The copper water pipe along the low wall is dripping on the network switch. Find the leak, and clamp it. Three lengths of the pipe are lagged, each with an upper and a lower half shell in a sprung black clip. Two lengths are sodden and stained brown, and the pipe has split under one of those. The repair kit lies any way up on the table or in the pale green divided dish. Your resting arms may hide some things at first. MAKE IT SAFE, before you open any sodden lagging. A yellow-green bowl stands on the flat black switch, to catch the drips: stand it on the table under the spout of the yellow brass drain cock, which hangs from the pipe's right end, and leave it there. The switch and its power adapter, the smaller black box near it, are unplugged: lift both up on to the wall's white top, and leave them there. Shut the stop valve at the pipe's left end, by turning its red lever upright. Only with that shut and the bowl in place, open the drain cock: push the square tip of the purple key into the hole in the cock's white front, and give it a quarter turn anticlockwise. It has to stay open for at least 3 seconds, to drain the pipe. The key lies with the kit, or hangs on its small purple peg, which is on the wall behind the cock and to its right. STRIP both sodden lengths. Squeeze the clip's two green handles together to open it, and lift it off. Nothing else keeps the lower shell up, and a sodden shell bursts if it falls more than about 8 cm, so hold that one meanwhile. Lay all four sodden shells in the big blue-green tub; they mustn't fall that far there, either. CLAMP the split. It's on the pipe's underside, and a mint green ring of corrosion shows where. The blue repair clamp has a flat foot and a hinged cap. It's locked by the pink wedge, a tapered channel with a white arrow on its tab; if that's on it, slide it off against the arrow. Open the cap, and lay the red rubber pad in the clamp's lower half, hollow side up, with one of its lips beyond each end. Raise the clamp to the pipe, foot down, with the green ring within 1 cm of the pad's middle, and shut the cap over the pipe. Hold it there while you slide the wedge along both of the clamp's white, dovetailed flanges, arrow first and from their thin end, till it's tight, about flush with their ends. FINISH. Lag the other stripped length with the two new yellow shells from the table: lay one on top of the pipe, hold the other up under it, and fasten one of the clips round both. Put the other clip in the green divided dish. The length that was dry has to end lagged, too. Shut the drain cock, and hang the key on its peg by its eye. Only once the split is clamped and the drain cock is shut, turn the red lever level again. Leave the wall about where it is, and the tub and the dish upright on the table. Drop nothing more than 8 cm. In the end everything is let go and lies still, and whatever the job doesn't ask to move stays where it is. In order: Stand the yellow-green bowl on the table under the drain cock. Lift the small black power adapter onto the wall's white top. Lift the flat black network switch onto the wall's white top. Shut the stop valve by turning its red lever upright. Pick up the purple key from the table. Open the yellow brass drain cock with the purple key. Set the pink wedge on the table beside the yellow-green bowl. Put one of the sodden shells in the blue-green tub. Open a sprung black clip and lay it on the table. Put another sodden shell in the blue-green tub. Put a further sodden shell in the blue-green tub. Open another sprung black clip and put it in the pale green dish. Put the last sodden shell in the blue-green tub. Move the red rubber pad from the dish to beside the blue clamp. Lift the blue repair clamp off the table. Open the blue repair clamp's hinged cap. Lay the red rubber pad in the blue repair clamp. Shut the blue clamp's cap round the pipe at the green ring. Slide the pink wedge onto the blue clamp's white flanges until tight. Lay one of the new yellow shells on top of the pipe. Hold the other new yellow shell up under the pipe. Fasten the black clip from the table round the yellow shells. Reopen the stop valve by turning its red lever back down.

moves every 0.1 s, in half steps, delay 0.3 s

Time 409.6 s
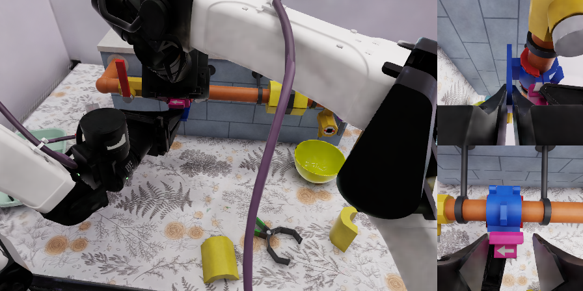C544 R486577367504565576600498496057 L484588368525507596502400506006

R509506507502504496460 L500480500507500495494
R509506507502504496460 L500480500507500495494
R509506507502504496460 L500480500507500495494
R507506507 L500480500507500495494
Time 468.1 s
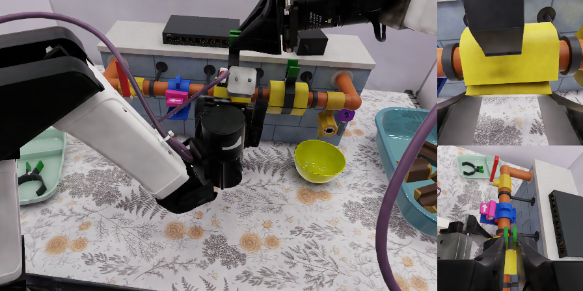C544 R508549366404522514507469595014 L510589373509497600599505491069

R498532518466496504490 L507470505505500487490
R497528512470496505490 L507470505505500487490
R497526512475496507490 L507470505505500487490
R497540506474496505490 L507470505505500489490
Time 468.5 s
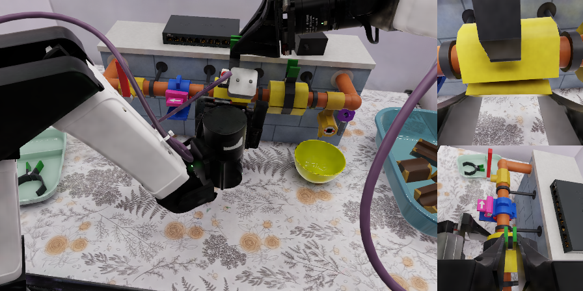C544 R509553370404523514509480597014 L509590372509498600599507491069

R497552506474496505490 L502476504503500490490
R497556508474496505490 L500480502503500492490
R499558508474496505490 L498484502501500494490
R498548504480496504490 L498488500
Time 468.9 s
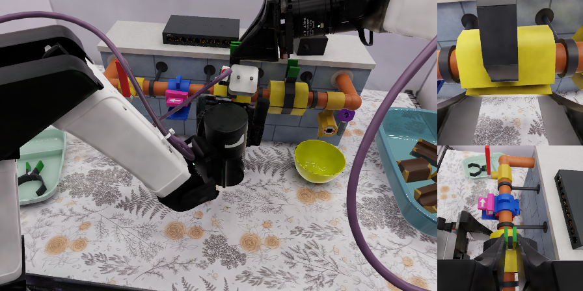C544 R509557371404523512510490599014 L510588373509498600600504491069

R498536500484494504490 L500492500
R498528500490496501490 L500492500
R498524498492496501490 L500492500
R498522500492496501490 L500492500
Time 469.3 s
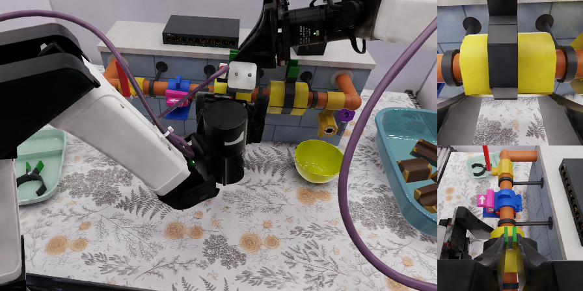C544 R509561373403523510510498600014 L510587373509497600600502491069

R500522498492496501490 L500492500
R500520498492496501490 L500492500
R500514498494498501490 L500492500
R500508498 L500492500
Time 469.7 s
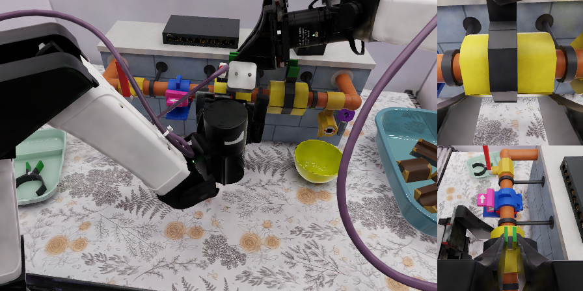C544 R509561373403523509509499600014 L510587373509497600600502491069

R500504496 L500492500
R500504498 L500492500
R500504498 L500492500
R500504498 L500492500
